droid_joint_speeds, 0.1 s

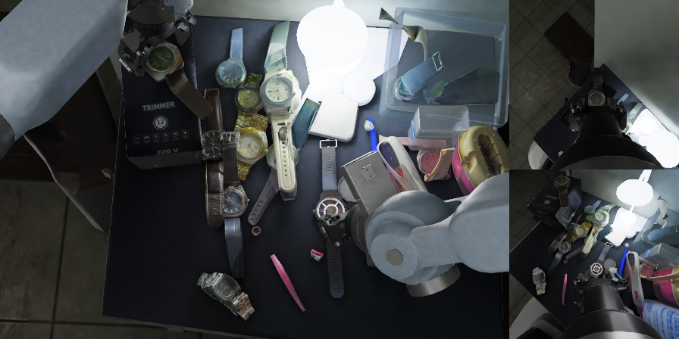R joints 14 58 -102 101 112 -4 40, 386 -85 31, 32 16 -93, 45 -89 0, 40. L joints -1 -68 44 -56 -146 13 -77, 596 163 105, 6 6 -100, 66 -75 0, 70. Camera 115 36 1101, 30 0 -95, -1 -100 0

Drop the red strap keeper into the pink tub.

[-0.16, 0.06, 0.46, 0.03, 1.06, 0.25, 0.64, 0.77, -0.09, 0.08, -0.07, -0.19, -0.06, -0.06, -0.15, 0.32]
